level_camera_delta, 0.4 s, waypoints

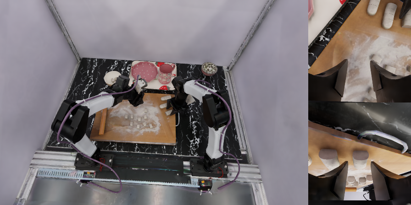R 122 891 467, -12 99 -8, 39 -2 -92, 45. L -63 834 517, 67 62 40, 54 -4 -84, 45. Camera 934, 2 86 51, 100 -2 0

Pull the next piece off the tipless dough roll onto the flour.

R500500500500500500499 L632522428506520496499
